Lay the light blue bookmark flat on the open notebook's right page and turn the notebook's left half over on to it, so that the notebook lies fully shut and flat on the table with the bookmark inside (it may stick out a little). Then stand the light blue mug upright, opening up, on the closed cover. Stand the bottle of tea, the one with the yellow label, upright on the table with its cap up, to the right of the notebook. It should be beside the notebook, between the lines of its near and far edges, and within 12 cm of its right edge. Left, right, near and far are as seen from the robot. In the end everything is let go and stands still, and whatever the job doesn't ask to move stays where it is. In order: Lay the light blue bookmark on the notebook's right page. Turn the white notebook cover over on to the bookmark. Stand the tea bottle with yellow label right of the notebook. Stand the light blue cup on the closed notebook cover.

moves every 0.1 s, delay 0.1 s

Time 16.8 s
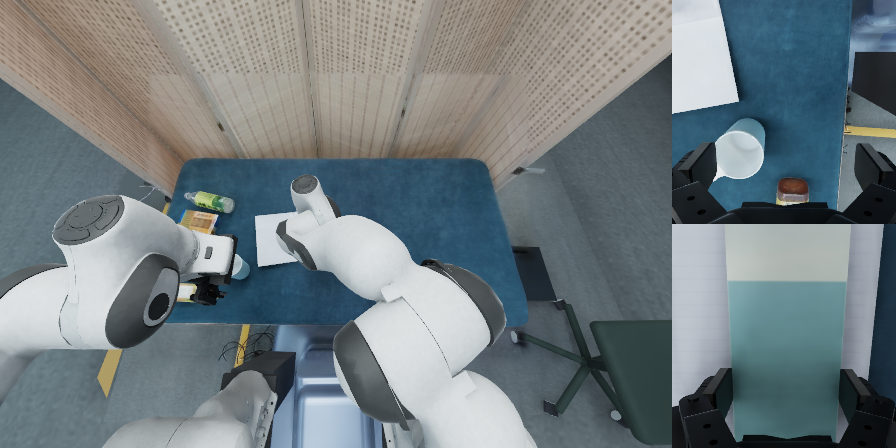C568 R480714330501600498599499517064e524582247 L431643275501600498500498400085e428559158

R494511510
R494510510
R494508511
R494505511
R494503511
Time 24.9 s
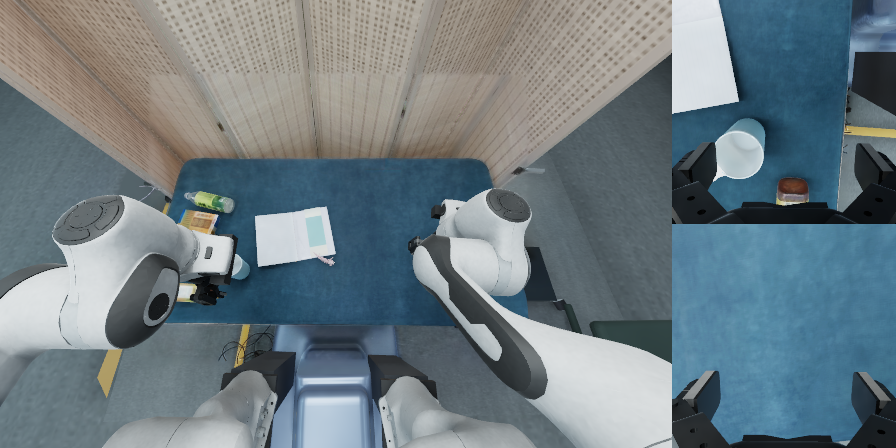C568 R567669294498600501598503483080e560550188 L431643275501600498500498400085e428559158

R509496498499499497500
R509496498499499497500
R509496498
R508496499
R505496500
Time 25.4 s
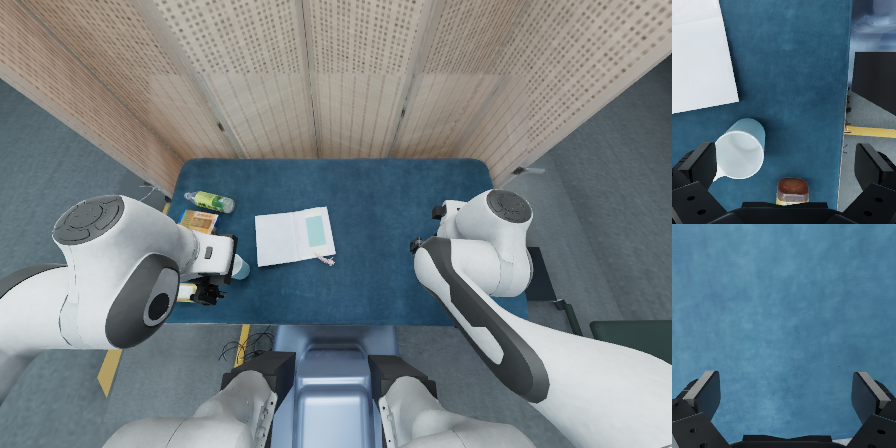C568 R568669293499600501599501484080e560550188 L431643275501600498500498400085e428559158

R502497501
R500498502
R500499502
R500500502
R500500502
R500500502
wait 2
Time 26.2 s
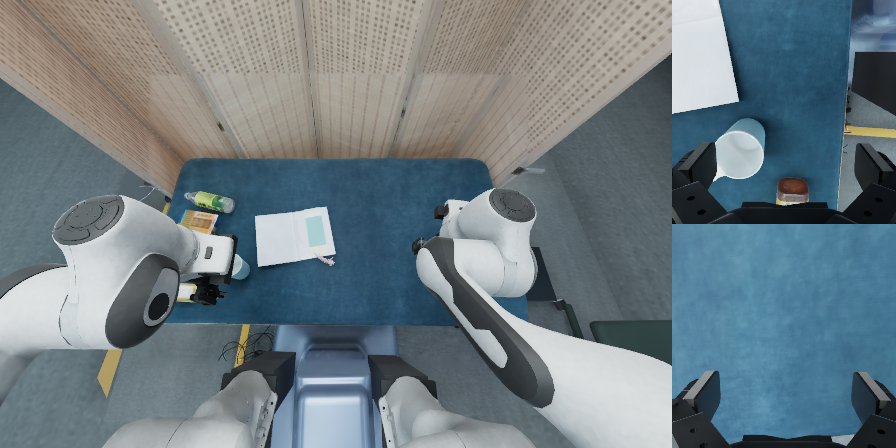C568 R569668293500600500599500484080e560550187 L431643275501600498500498400085e428559158

hold
hold
R500502501
hold
hold
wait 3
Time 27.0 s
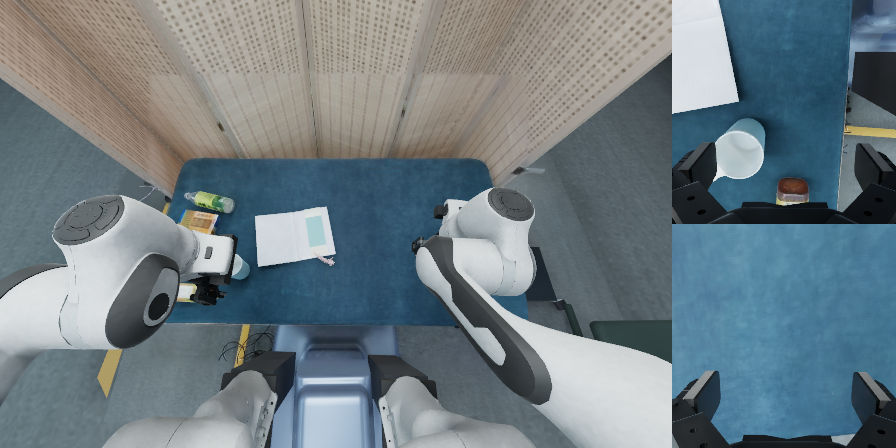C568 R569668293500600500599500484080e560550187 L431643275501600498500498400085e428559158

hold
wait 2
L498506507498495499460
L496512514495489497460
L493519523492483495460
L492525532490478493460
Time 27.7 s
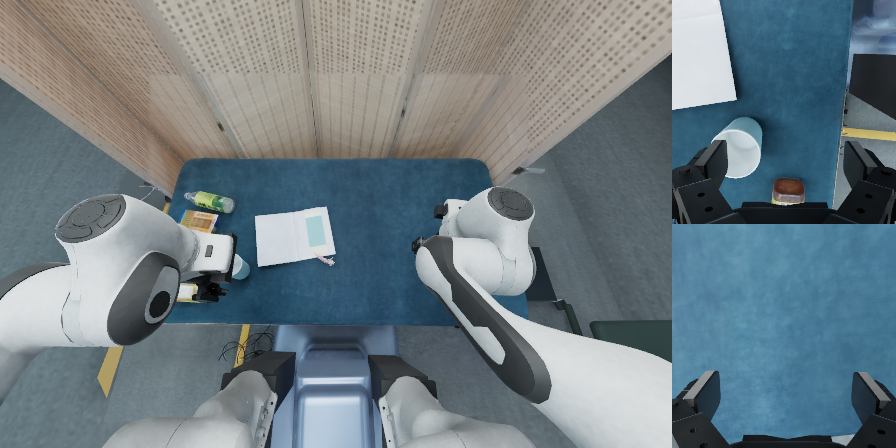C568 R569668293500600500599499484080e560550188 L431645275502600497505497400067e428558160

L491528539488476492467
L491530542487475492477
L491530544487475492486
L491530545487474492500
L491529545487474492500
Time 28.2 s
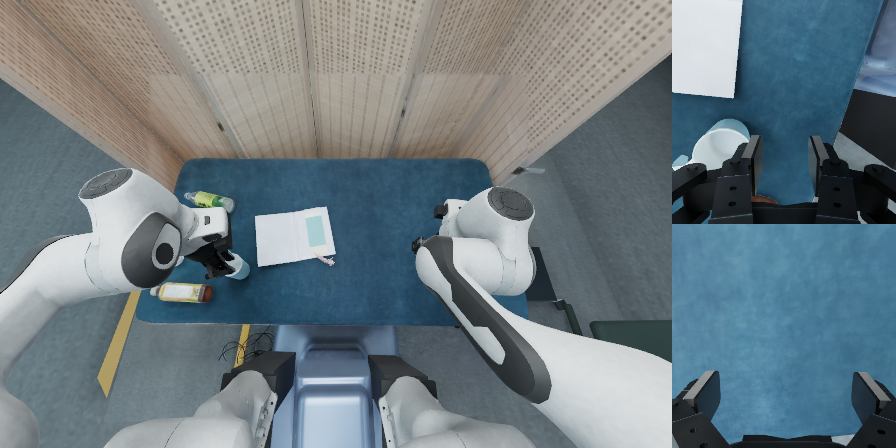C568 R569668293500600500599499484080e560550188 L427654285513598485532482407030e428552181

L491529544487474493500
L491529544487475493500
L491529543487475492500
L491528542487475492500
L491528541487475492500
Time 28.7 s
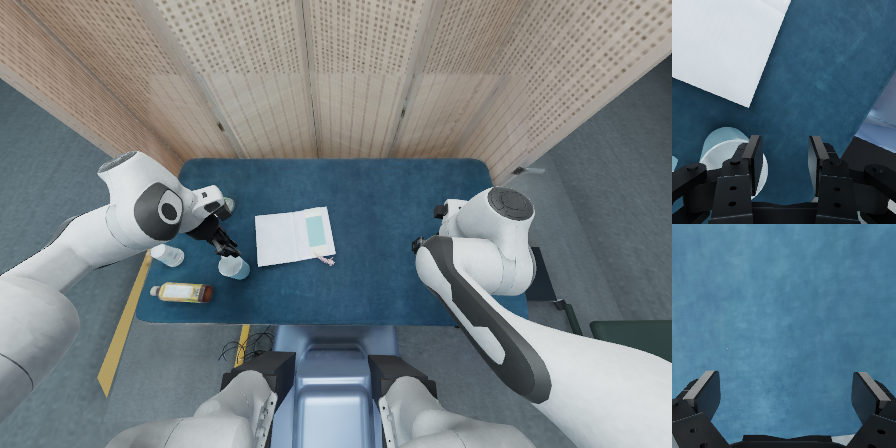C568 R569668293500600500599499484080e560550188 L424664298527594478556467424030e426551205

L491528540487475492500
L491528540486475492500
L492529538486475492500
L492530538486475492500
L493532535487475492500
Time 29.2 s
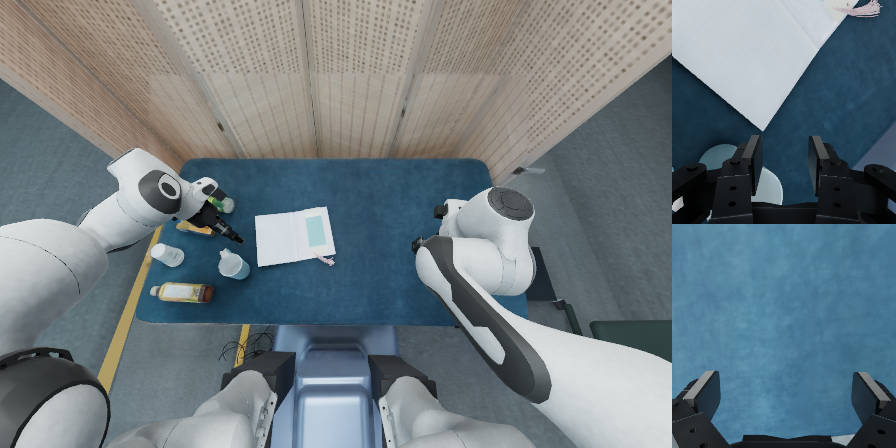C568 R569668293500600500599499484080e560550188 L421674309542588476573452451030e422557225

L493534532487475492500
L494537528487475491500
L495537525487476492500
L496528520490482493500
L498525517491484494500
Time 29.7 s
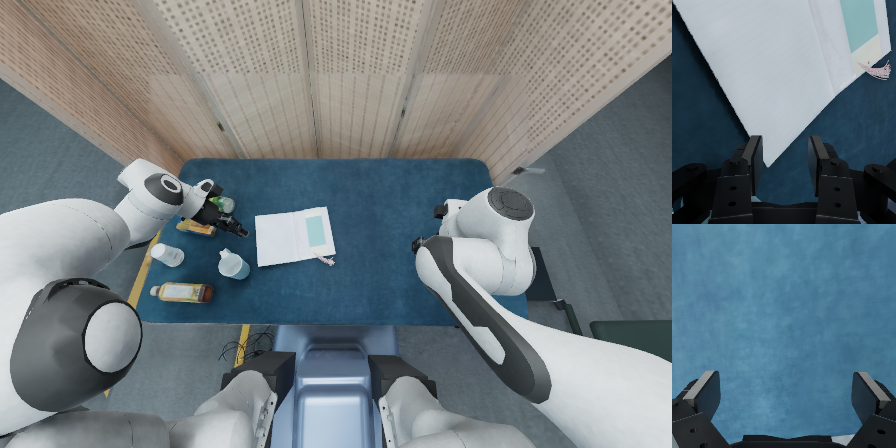C568 R569668293500600500599499484080e560550188 L418687318556580479578440482030e418565240

L499521516492486495500
L499519515493486495500
L499517513494488495500
L498515512495489496500
L498513511496491496500
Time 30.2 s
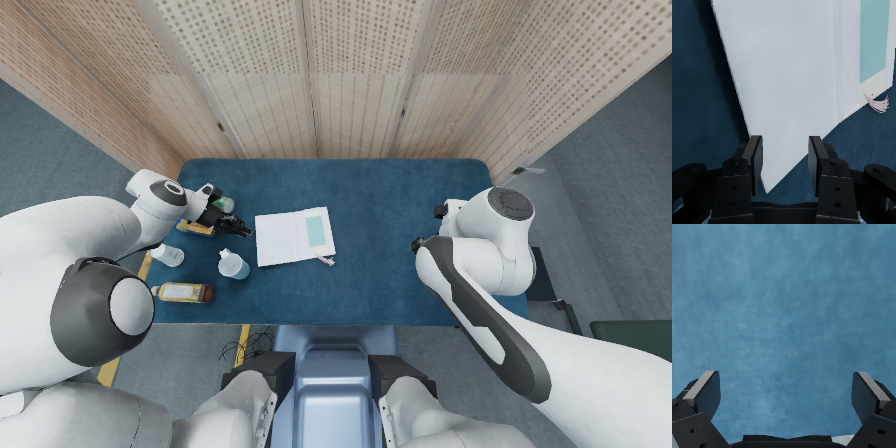C568 R569668293500600500599499484080e560550188 L418694321563576482577436500030e415571246

L498512511496492497500
L498511511496492497500
L498511511496492497500
L499512510497493497500
L499509509498494497500
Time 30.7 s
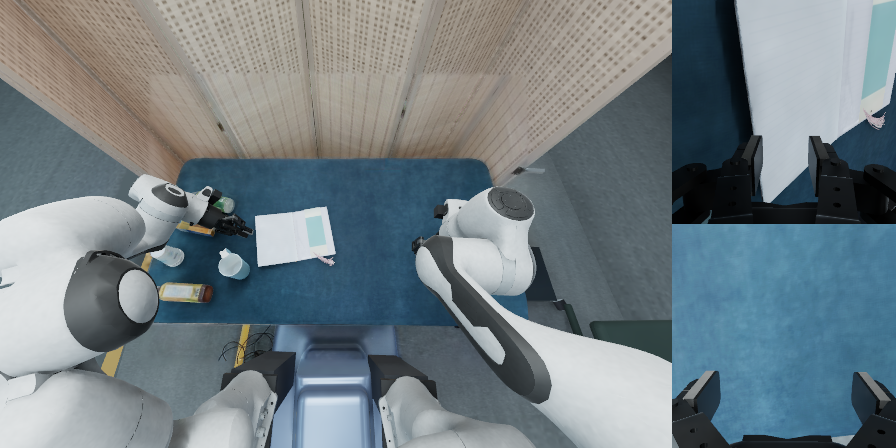C568 R569668293501600500599500484080e560550188 L418698322566573484575434509030e414573249

L499507508498496498500
L499504508499497499500
L499502508
L499502507
L499502507
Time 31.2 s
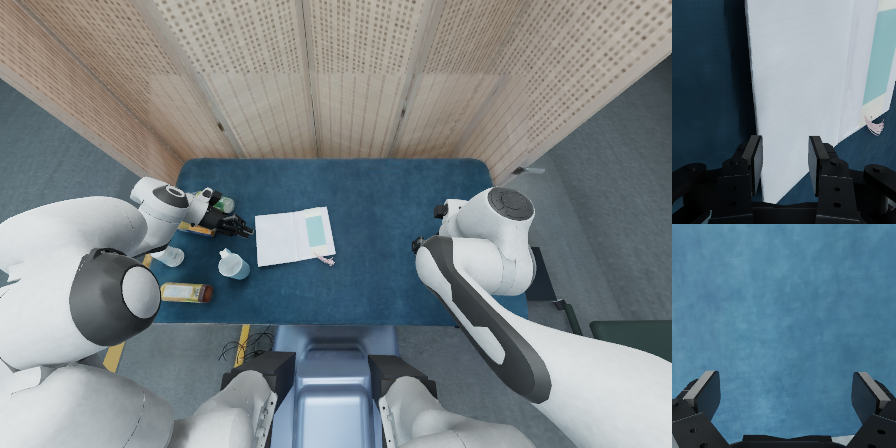C568 R569668293501600500599500484080e560550188 L418700323567573485574434511030e413575250

L499503505
L499503504
L500502502
hold
hold
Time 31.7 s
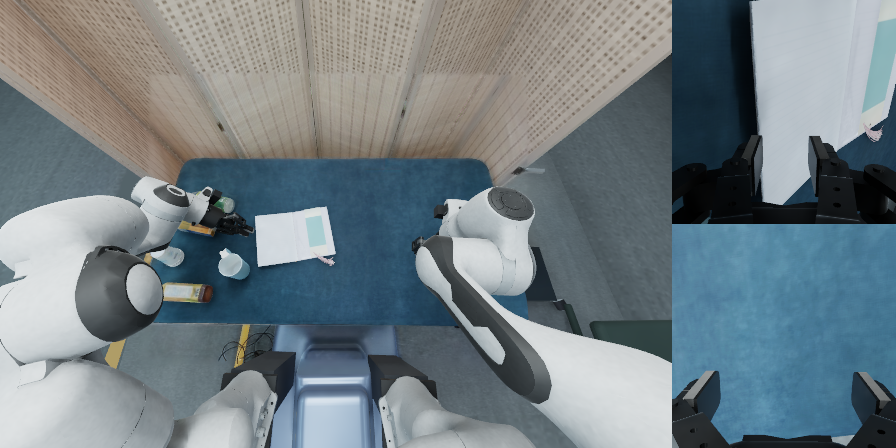C568 R569668293501600500599500484080e560550188 L417701325568572486574433513030e413576251

L500498499
L500498499
L500498499
hold
hold
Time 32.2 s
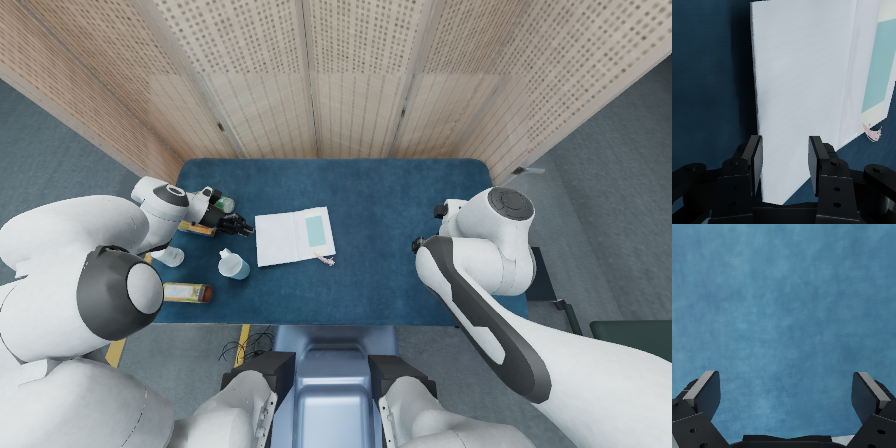C568 R569668293500600500599500484080e560550188 L417700325568572486573433513030e413576251

hold
L502507499
L503515498
L504523498
L505529498500499500500
L505528500
L508524502
L510519503
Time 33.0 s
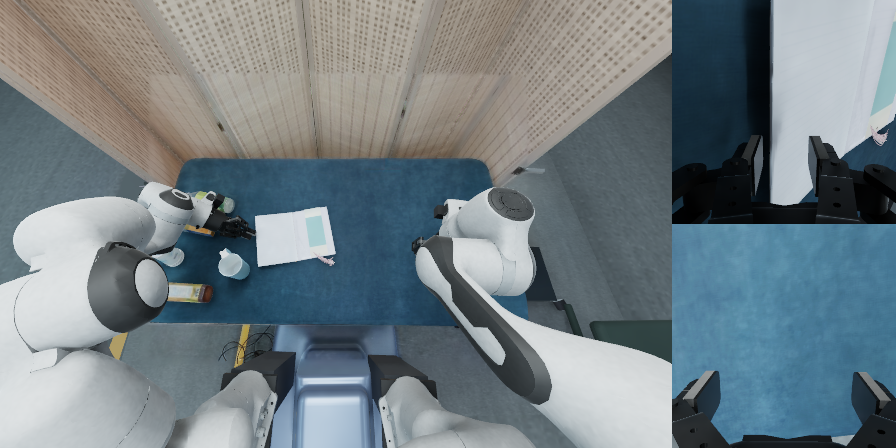C568 R569668293500600500599500484080e560550187 L418706323569571485572433516030e412579253

L511514505503501501500
L508511505503501501500
L508509504503501502500
L508508504503501502500
L510507504503501502500
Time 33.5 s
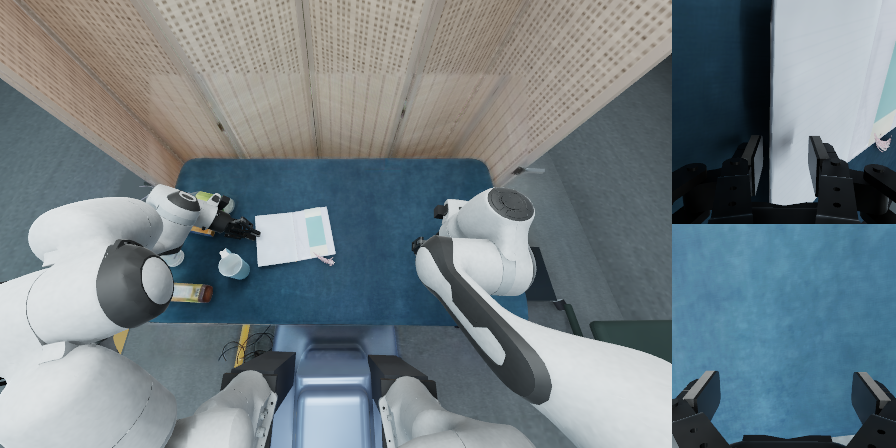C568 R569668293500600500599500484080e560550187 L421709324569570485572433516030e413580255

L512507504503501501500
L510507503503501501500
L507507501
L504507501
L502507500
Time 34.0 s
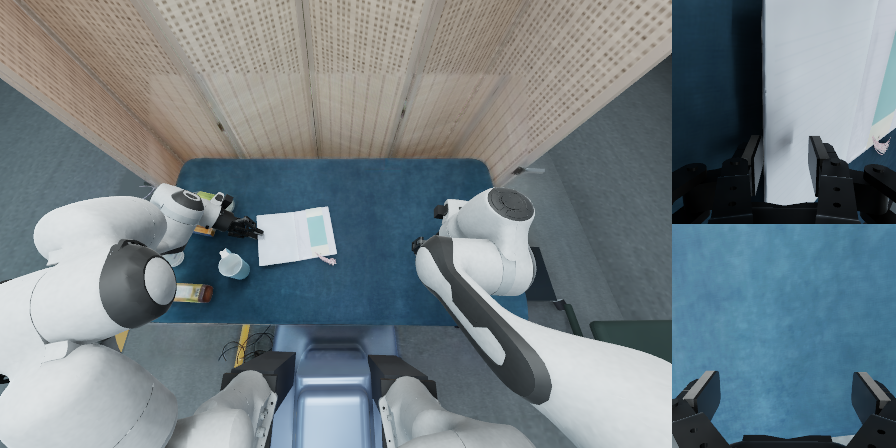C568 R569668293500600500599500484080e560550187 L424709325570570486572432516030e414580255

L502507500
L502507500
L503506499
L502504499
L501502499
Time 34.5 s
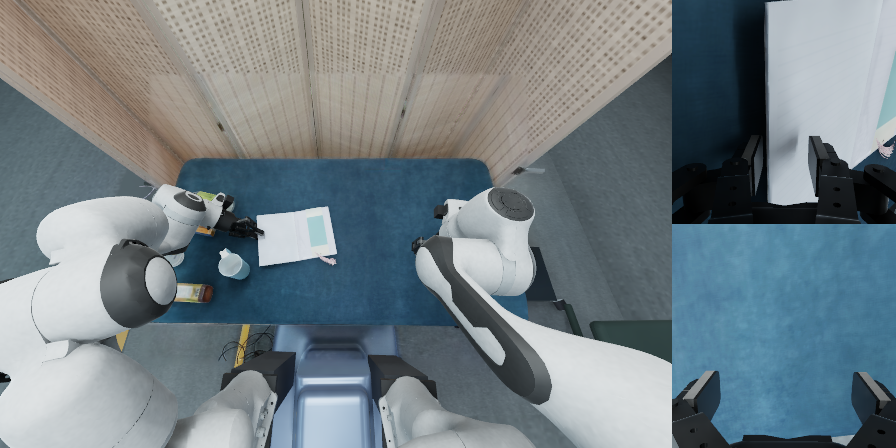C568 R569668293500600500599500484080e560550187 L424711325569571487572433514030e414580255

hold
hold
hold
hold
L500499500500500500470
